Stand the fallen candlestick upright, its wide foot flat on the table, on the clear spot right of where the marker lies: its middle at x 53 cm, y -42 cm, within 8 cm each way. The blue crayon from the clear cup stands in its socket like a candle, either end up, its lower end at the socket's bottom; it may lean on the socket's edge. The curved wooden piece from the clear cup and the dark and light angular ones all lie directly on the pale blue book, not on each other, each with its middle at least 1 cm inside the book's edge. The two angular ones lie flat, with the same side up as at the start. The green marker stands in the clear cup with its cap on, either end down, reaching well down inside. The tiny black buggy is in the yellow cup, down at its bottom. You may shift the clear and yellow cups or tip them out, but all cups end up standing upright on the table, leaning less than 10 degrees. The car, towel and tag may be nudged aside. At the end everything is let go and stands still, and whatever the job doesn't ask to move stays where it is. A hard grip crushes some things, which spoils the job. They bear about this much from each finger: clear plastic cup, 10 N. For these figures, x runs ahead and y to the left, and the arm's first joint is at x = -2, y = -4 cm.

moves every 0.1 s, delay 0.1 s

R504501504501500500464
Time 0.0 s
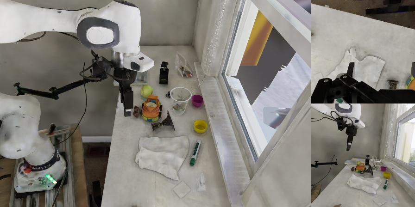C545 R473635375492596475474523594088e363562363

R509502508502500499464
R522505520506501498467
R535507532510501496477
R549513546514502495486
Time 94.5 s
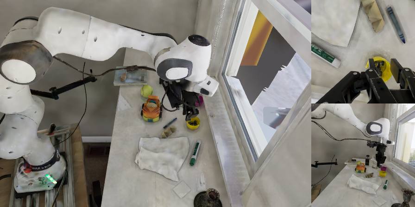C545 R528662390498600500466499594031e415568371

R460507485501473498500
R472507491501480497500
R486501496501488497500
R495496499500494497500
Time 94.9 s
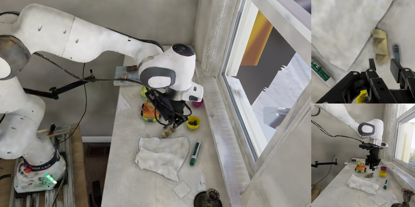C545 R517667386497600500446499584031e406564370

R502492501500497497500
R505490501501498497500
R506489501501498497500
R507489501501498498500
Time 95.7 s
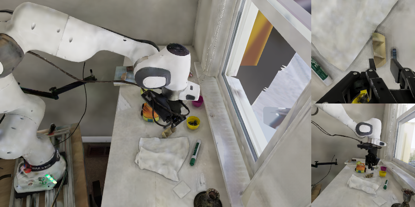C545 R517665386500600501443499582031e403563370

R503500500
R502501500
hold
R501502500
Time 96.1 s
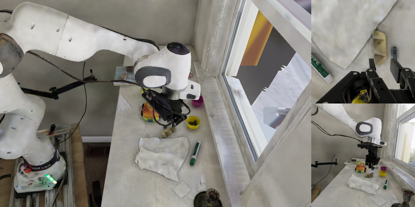C545 R517665386501600501443500582031e403563370

R500502500
hold
hold
hold
hold
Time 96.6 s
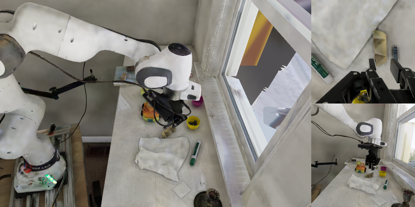C545 R517665386500600501443499582031e404563370

hold
hold
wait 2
R498504500500498499509
R496509501500496499509
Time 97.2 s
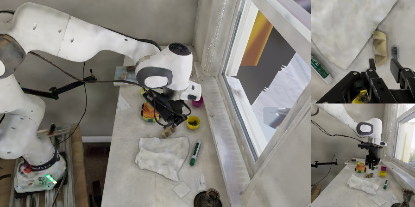C545 R517665386499600501443499582034e404564370

R493521501500492499507
R490533502500489499500
R492539502500491499500
R495540502500494498500
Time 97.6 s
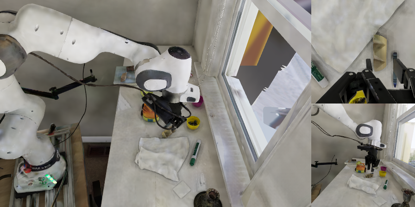C545 R515671386497600501436498577040e405564370

R498534503500497497500
R500527503500499497500
R500517503499499497500
R501509502499499497500
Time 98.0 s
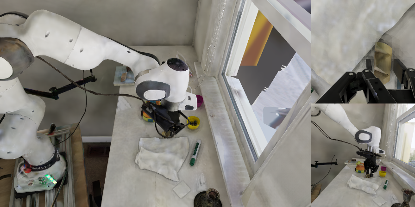C545 R514679386497600501435497576040e408565370

R501505502499499497500
R501503502499499496500
R501503502499499496500
R500503502499499497500
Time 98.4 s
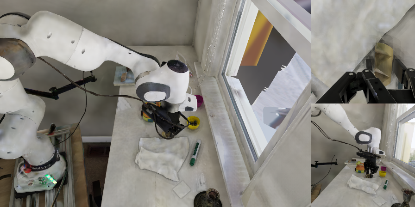C545 R515680386498600501435497576040e409565370

R499502501
R498501500
R498499498
R498499498
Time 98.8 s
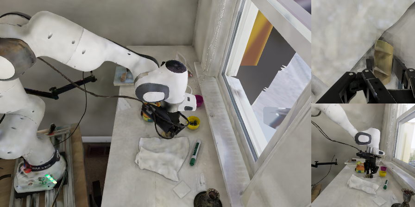C545 R515681387499600501434498575040e408565370

R498499498
R498499498
R499499499
hold
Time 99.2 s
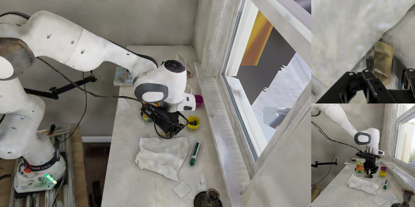C545 R515681386499600501434499575040e408565370

hold
hold
R500499499500501500460
R500499500500501500460
R500500500500501500463
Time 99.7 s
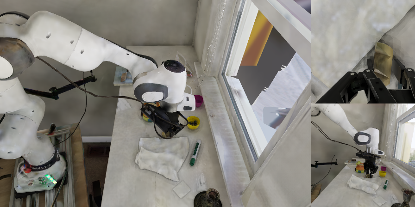C545 R515681386500600500434499575028e408565370

R500500501500501500472
R500501501500501500481
R500500501500500500481
R500494501500500500481
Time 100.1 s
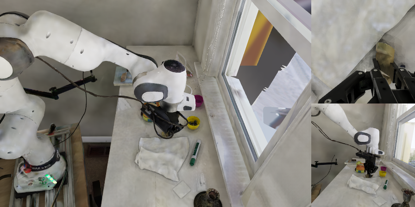C545 R515680386500600500434500575019e407565370

R500488501
R500469502
R499452504
R493440519
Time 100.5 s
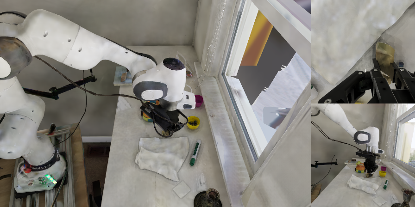C545 R515676387501600500434500575019e404564370

R488434534
R480441555
R474449570
R470463581
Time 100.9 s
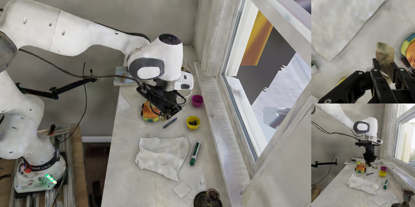C545 R510658398502600499434502575019e396562371

R468472586502500503490
R467482587502500503490
R468488587502501503490
R468495587502501503490
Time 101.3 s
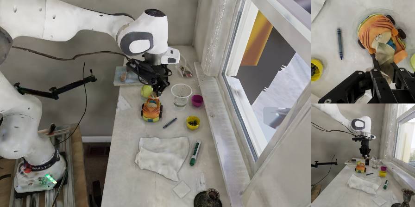C545 R499651423503600499434503575019e391561374

R469500588502501504490
R470507588502500504490
R472514588502500504490
R475524587502500504490
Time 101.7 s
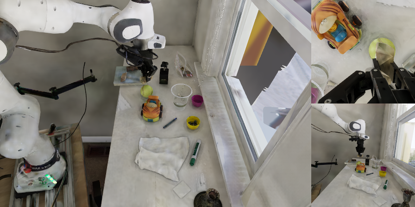C545 R487652448503600499434503575019e392562377

R479532586502500503490
R485539577502500503490
R489544569
R497546550
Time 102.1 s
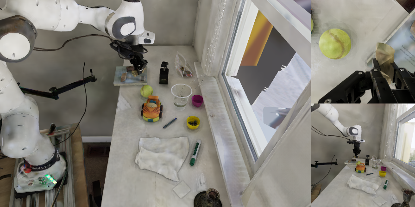C545 R477662469502600499434501575019e398564383

R503547534
R507538520
R508529513
R507516509
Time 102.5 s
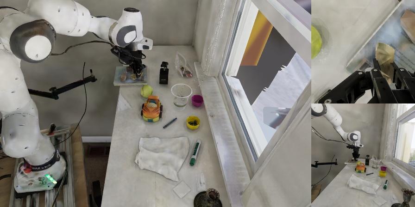C545 R476675476500600500434500575019e406567387

R505507508
R504502507
R504500506
R504500506
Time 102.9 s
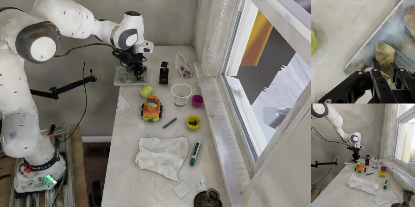C545 R476676476500600500434500575019e408568388

R504500506
R504500506
R503501505
R503501504
R502501502
hold
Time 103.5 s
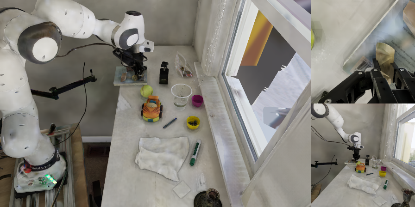C545 R477676478500600501434499575019e409568388

hold
R500500498
R499499498
R499499498
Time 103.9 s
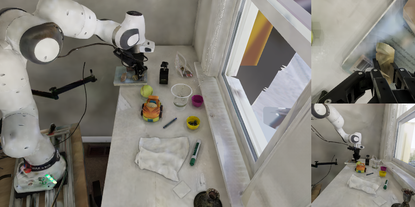C545 R477677478499600501434499575019e409568388

R499499498
R499500498
R499500498
R499500498
R499500498
R499500498
R499500498
R499500498
R499500498
R499500498
R498499498499500500517
R499499499499500500517
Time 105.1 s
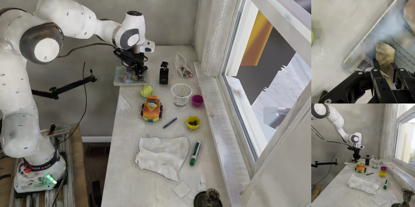C545 R477677478499600501434499575019e409568388

R499499499499500500517
R499499500500500499509
R499492500
R499485500
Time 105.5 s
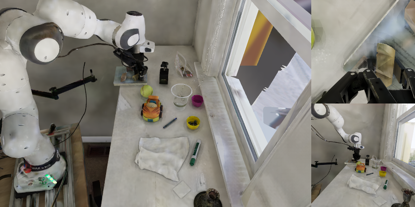C545 R477676478499600500434499575036e409568388

R500469499500502500500
R500454498
R503450492502511499500
R505451486504519499500
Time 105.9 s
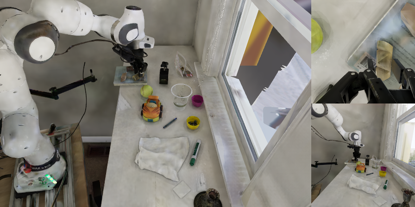C545 R478667476502600499436502577036e405566386

R509457473507532498500
R513461462508542498500
R516465448511554498500
R517467439513562498500
